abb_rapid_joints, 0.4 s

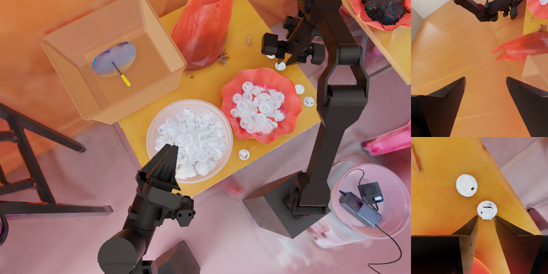R joints -34 131 109 -70 -8 7, 374 -451 32, 5 13 -99, -65 -75 -13, 24. L joints -31 55 28 35 23 110, 258 -2 299, 58 -80 13, 39 14 -91, 60. Camera 131 -5 796, 22 -13 -97, -54 -84 -1
T_ROB_R: MoveAbsJ [-33.7,130.6,108.8,-69.5,-8.0,6.6], vmax, fine, tool0;
T_ROB_R: g_MoveTo 23.9;
T_ROB_L: MoveAbsJ [-31.0,55.3,28.1,35.4,22.7,110.1], vmax, fine, tool0;
T_ROB_L: g_MoveTo 59.5;

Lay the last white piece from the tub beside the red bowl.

T_ROB_R: MoveAbsJ [-33.6,130.0,113.9,-75.1,-8.0,6.7], vmax, fine, tool0;
T_ROB_R: g_MoveTo 29.2;
T_ROB_L: g_MoveTo 59.4;
